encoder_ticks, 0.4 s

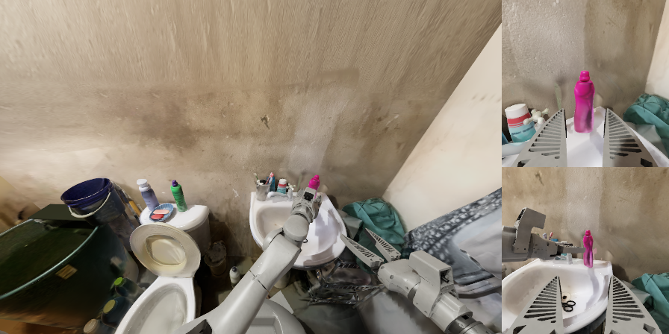R joints -115 0 36 -136 24 0 35, 341 -358 135, 95 19 -26, 19 -98 0, 93. L joints 49 -10 46 -98 4 31 13, 559 -275 128, 81 -52 -27, -54 -84 -1, 74. Base. Camera 50 24 619, 84 0 -54, 0 -100 0
742,2047,2461,505,2325,2045,2449,93,2610,1932,2572,934,2092,2397,2200,74,0,0,2048

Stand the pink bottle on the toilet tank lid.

742,2047,2461,505,2325,2045,2449,94,2572,1930,2579,979,2057,2377,2222,75,0,0,2048
